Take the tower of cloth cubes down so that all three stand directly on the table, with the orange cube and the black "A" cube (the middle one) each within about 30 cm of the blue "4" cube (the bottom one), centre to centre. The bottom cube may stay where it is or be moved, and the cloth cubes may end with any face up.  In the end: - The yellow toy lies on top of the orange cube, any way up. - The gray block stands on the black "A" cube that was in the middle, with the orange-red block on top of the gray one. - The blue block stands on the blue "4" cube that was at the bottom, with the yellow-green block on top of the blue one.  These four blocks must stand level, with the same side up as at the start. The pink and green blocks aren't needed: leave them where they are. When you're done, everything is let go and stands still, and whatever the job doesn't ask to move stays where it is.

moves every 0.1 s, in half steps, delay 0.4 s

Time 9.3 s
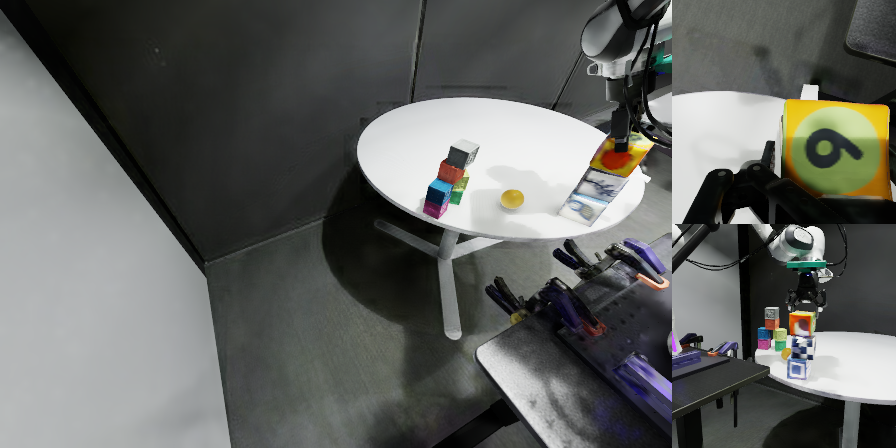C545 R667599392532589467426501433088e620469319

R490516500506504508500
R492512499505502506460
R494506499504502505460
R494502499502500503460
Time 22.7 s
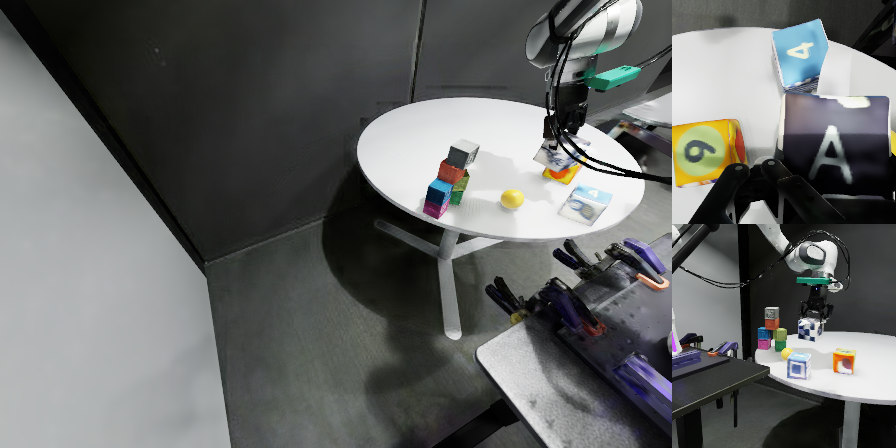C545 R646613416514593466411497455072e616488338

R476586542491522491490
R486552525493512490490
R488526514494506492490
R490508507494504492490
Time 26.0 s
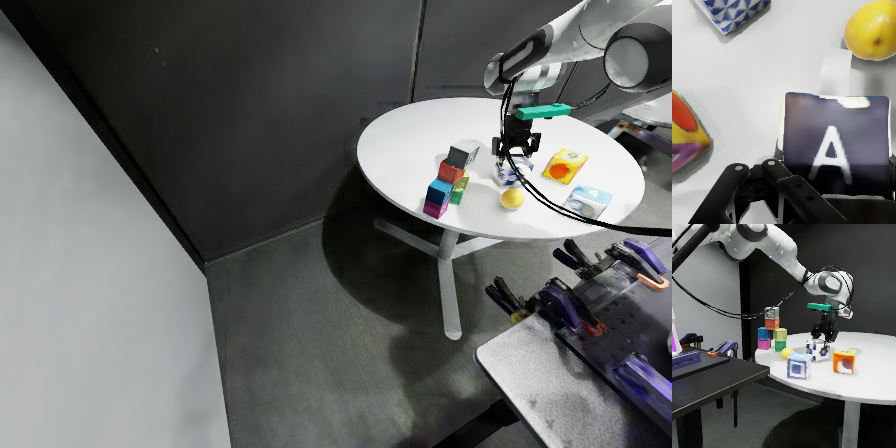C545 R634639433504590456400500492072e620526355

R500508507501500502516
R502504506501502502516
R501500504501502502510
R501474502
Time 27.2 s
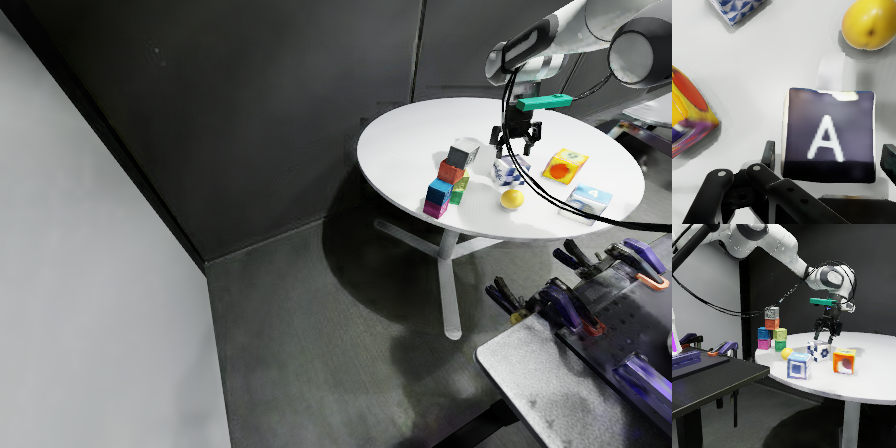C545 R633631439504592461400500491088e620522354

R378380368520456515500
R382390366522456516500
R383398368523456515500
R381412369524456517500
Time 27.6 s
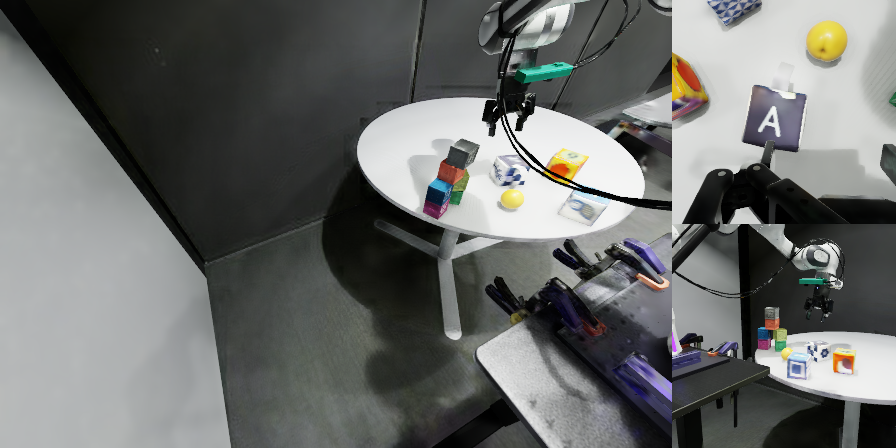C545 R617610437507596473403500475088e611500343

R375426368524456517500
R385458374519462516500
R396484383514468512500
R430514403506480508500
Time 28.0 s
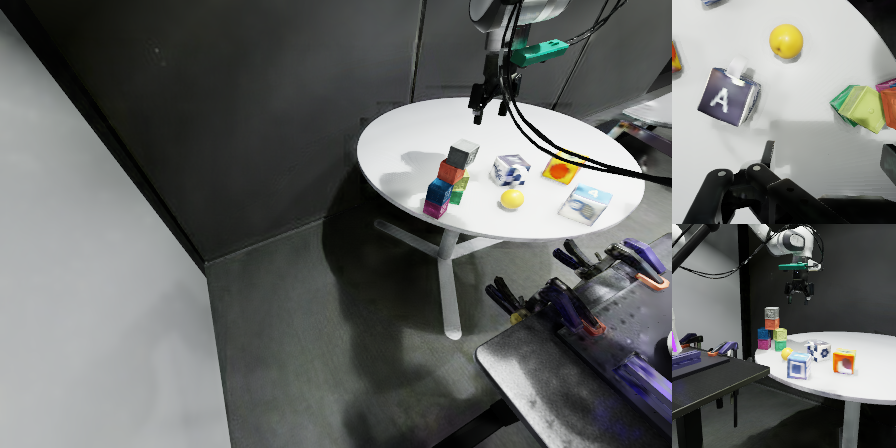C545 R596593427507599488411500454088e606479326

R458534424502488506500
R489532447
R506522461
R512510469
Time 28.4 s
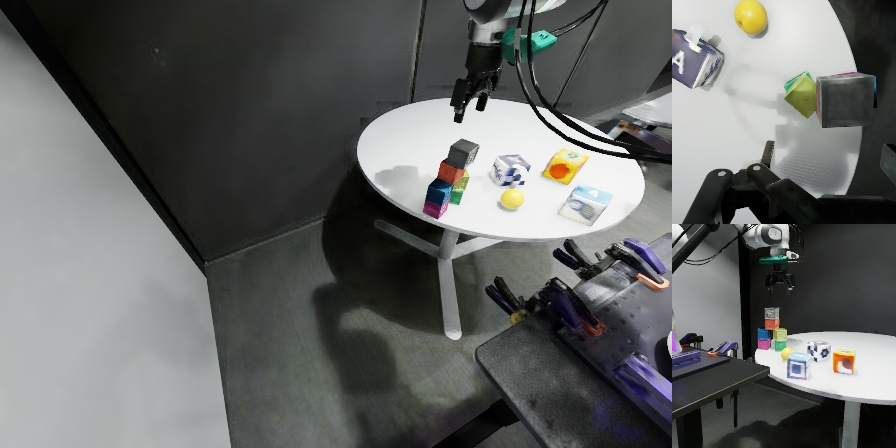C545 R576586414502600500421501439088e607469312

R510506473
R509502474
R506498478
R501496484
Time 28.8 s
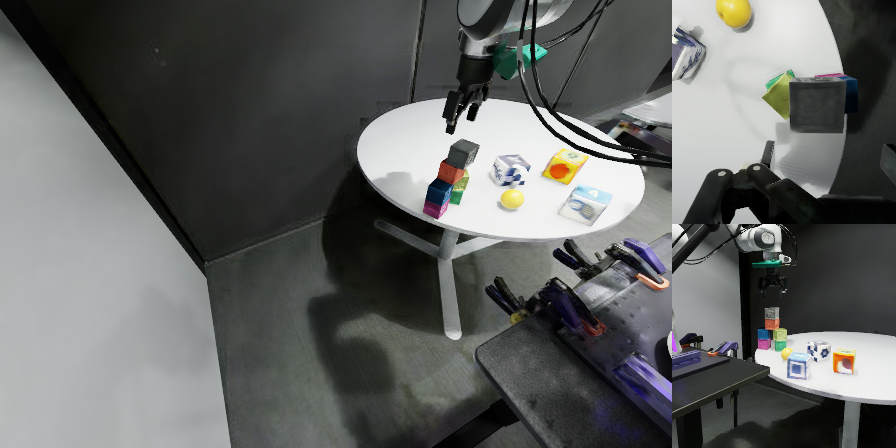C545 R571589410501600501424501436088e607468310

R499496491
R496498498
hold
R498504504
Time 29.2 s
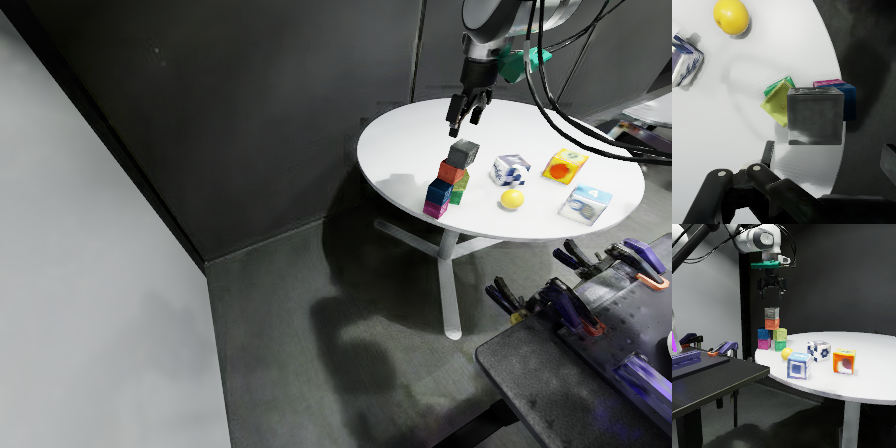C545 R573590407501600500423501436088e608467309

R501504504
R501504504
R501504504
R501504504
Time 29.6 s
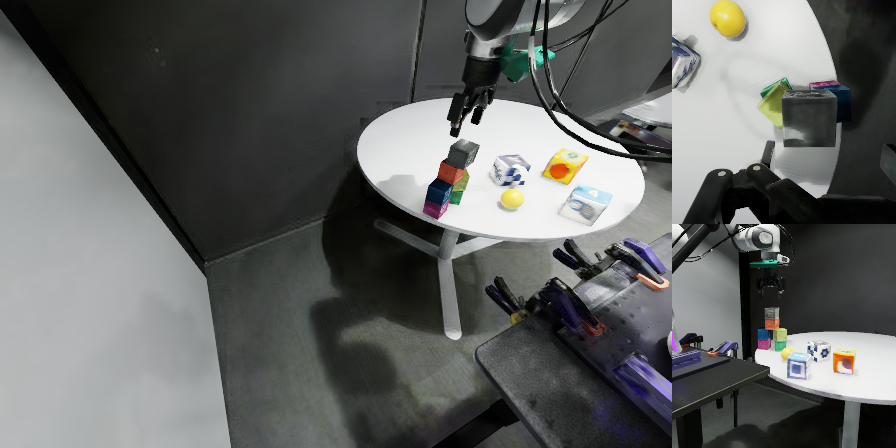C545 R572589406499600500423499436088e609466307

R498504504
R499504506
R498504504
R498502504
R498502504
R498500504
R498498504
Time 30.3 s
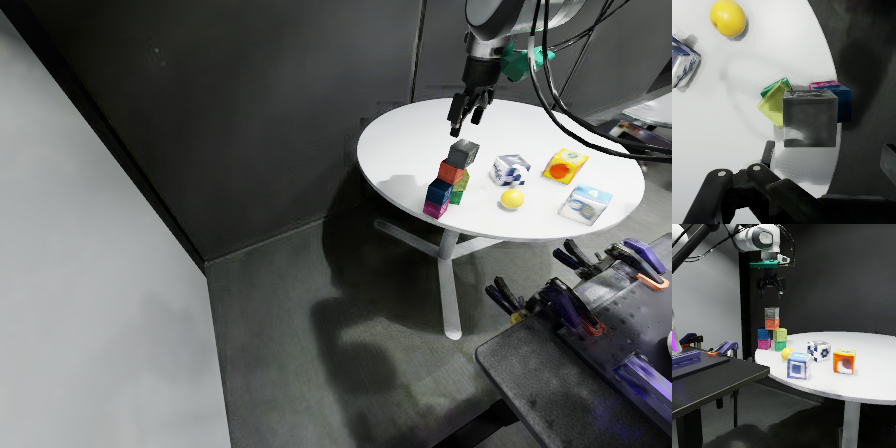C545 R573590406499600500423499436088e609466307

R498498504
hold
hold
hold
hold
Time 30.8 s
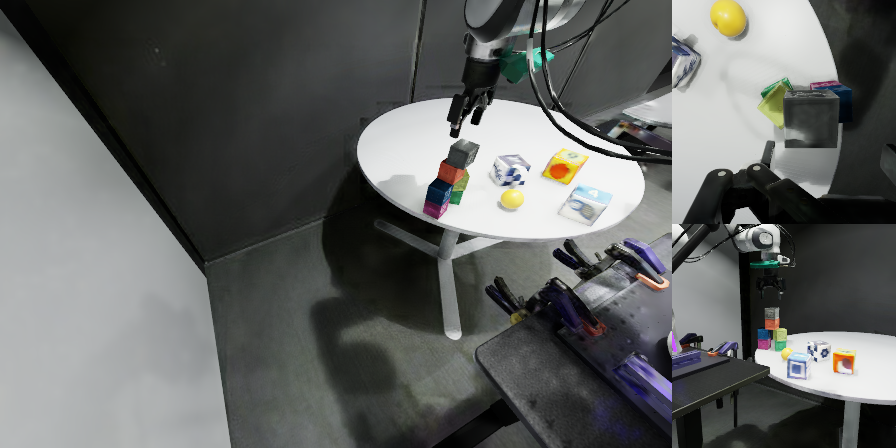C545 R573590406500600500423500436088e608466308

hold
R512514499500498500500
R521528502502494499500
R521550502502492499500
R521570502503492500500
R514574499
R510572497
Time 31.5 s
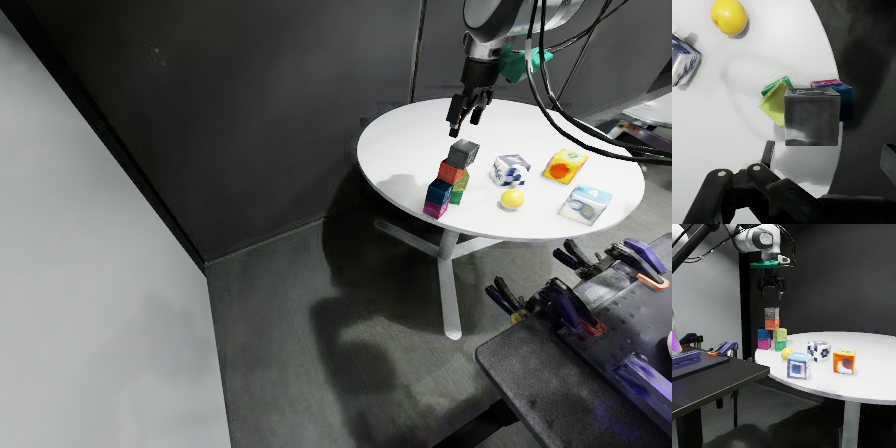C545 R572590407500600500424500435088e608467308

R507558493500500500500
R506544488
R505524489
R503510490
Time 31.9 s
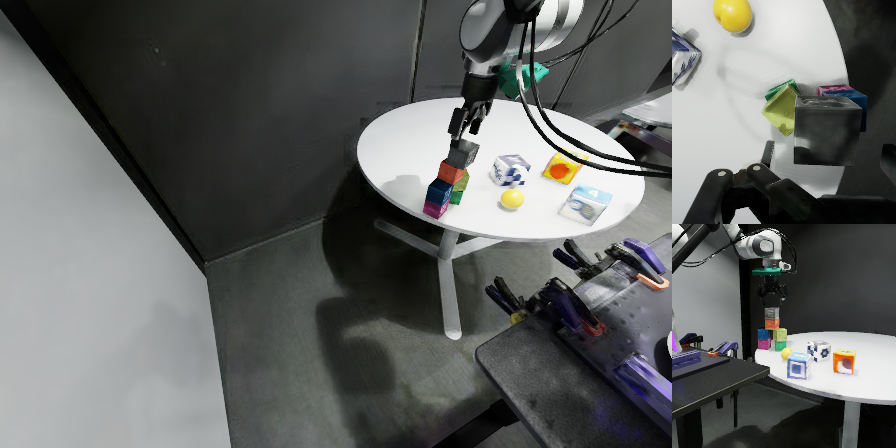C545 R575599407500600501426501433088e605469311

R504502492
R504500492
R504500492
R503498490
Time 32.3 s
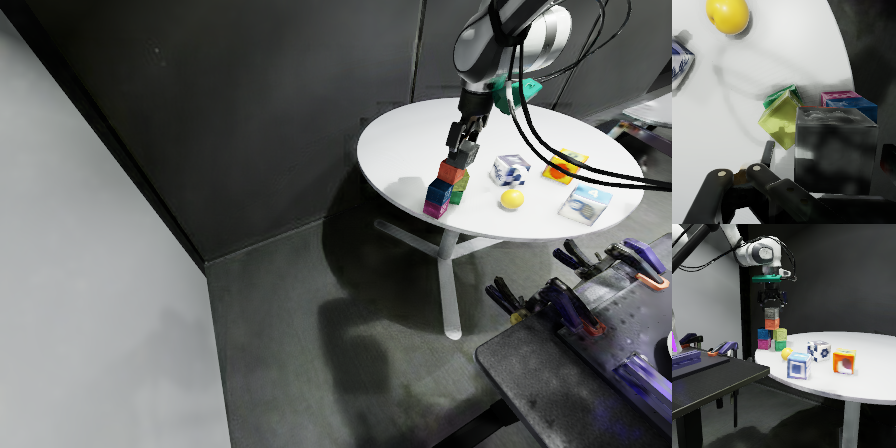C545 R575606407502600500426501433088e602472314

R501496492500498503460
R500492493498498501460
R498490494498500501460
R499492496498500501460
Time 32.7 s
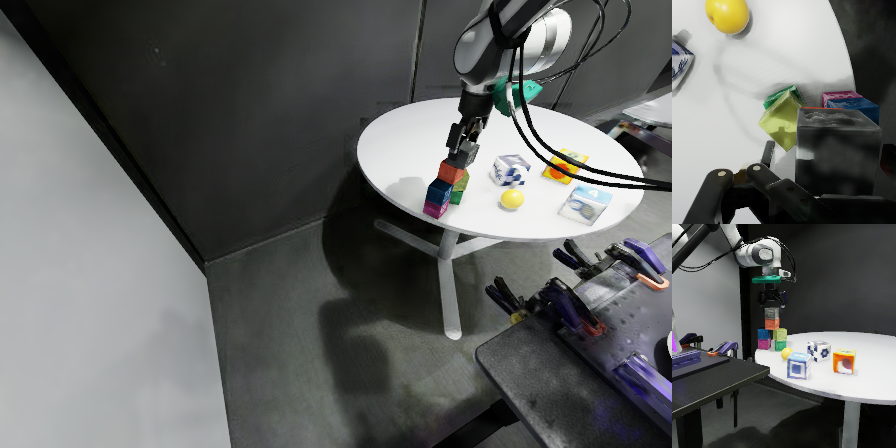C545 R576607407501600501426501433088e603472314

R499496496498500501460
R502498496497500500460
R502480496497500500460
R502458499499500498460
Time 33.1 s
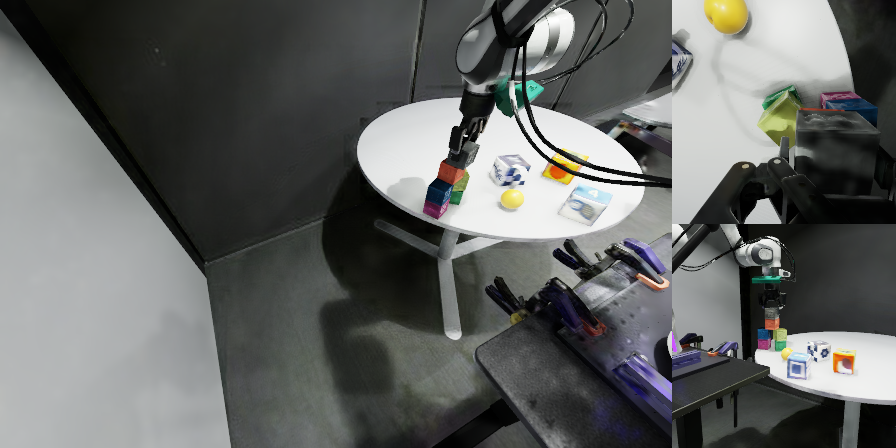C545 R576606406500600501426501433060e603471314

R530438515499510498460
R561426530499518498490
R605456550499532496490
R633492565499544496490
